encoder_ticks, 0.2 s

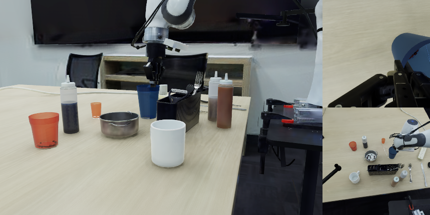R joints 13 30 4 -112 6 145 14, 597 195 106, 1 10 -99, 7 99 10, 5. Camera 144 1145 257, 40 -89 -21, -91 -41 0
2195,2394,2092,771,2116,3698,2208,5

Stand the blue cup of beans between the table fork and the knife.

2197,2403,2092,779,2116,3699,2209,0
